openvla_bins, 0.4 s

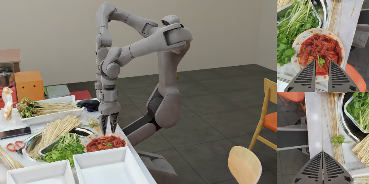R -202 92 1883, 0 94 33, -96 10 -27, 0. L -148 197 1557, -5 91 41, 82 -19 54, 41. Base. Camera 831, 0 -94 -34

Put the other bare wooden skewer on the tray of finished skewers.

97 117 135 121 159 143 0 128 128 128 128 128 128 91 128 128 128
